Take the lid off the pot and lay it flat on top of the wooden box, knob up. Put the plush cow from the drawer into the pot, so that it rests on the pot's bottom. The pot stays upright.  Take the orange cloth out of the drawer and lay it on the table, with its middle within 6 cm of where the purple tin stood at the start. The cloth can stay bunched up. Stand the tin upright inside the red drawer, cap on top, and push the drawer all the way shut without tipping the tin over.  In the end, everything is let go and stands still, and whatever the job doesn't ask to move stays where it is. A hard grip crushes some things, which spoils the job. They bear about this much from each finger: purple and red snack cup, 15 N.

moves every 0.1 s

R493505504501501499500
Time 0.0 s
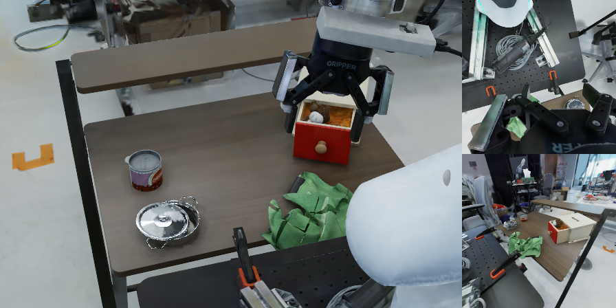C540 R530638419482593468402480496088e567530332

R486510509502502499500
R470523519504504497500
R456533527505506496500
R443544533506508494500
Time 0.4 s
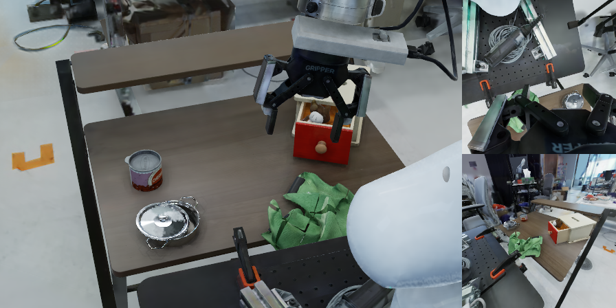C540 R524641423483595473402482497088e565528335

R436550537506509494500
R433552541505510494500
R431553544505510494500
R429553546505511494500
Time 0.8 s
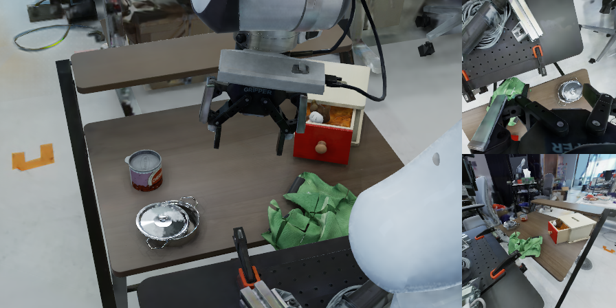C540 R504657434488598484401489504088e556526357

R428554547505511494500
R430556547506510494500
R431557547506509494500
R440557543506509495500
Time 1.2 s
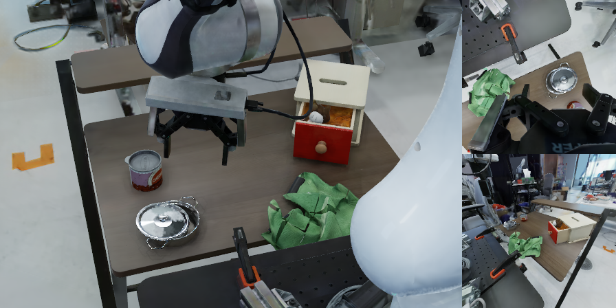C540 R487670445493599491401494512088e545529378

R447557539505509495500
R460552532505508496500
R471546528505507496500
R481536522504505497500
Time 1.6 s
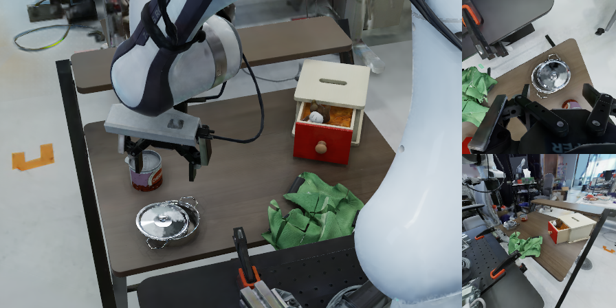C540 R473685452497600495402498519088e534539395

R488527517504504497500
R492518514503503498500
R495513511503503498500
R497509509503502498500
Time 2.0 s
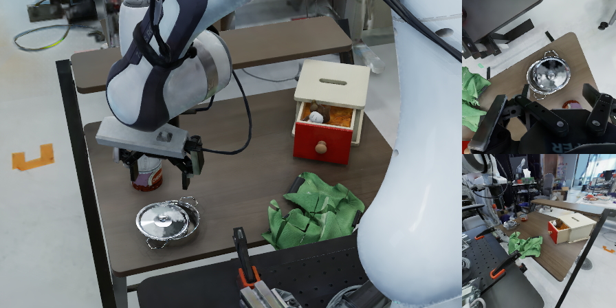C540 R470693455499600497402500522088e529544400

R498507508503502499500
R498504506503501499500
R499503505
R500502505
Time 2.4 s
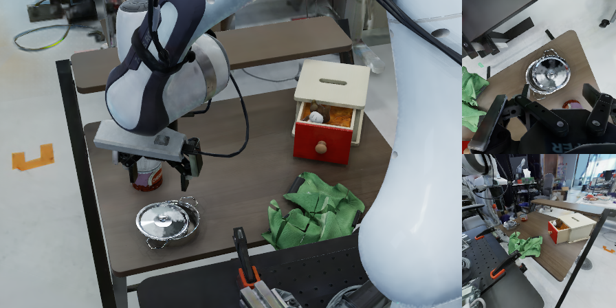C540 R470694456500600498403500523088e528545400

R500501505
R500501505
R500501505
R500501504
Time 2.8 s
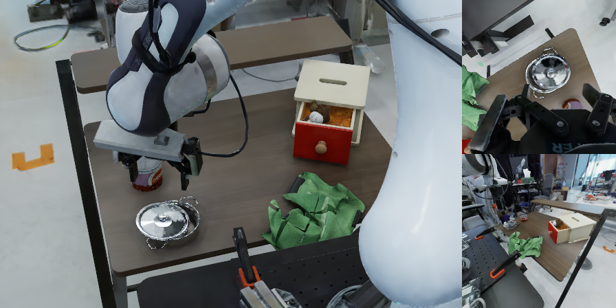C540 R470694457500600499403500523088e528545400

R500501502
hold
hold
hold
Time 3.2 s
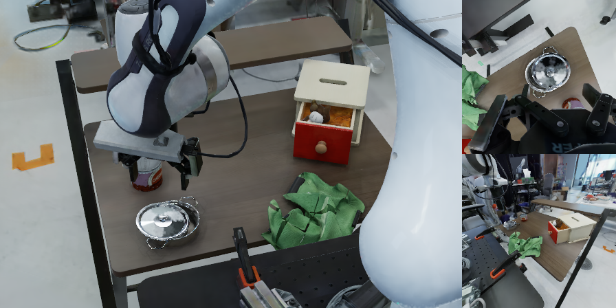C540 R470694457500600500403500523088e527546400

hold
R500508500499500502460
R500516501499500505460
R501531501498500509460
